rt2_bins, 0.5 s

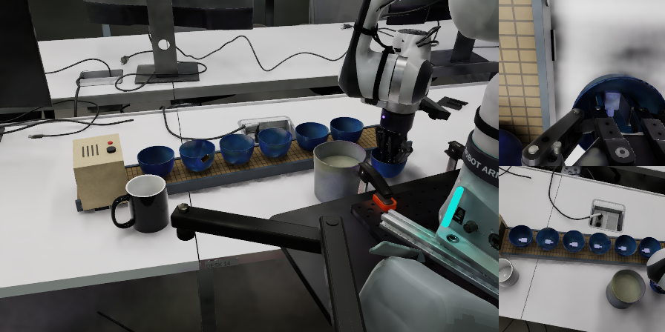R 430 -159 20, 1 0 -100, -100 6 -1, 25. Camera -384 528 667, 79 -30 -54, -36 -93 0

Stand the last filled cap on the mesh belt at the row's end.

0 120 129 179 127 120 128 180
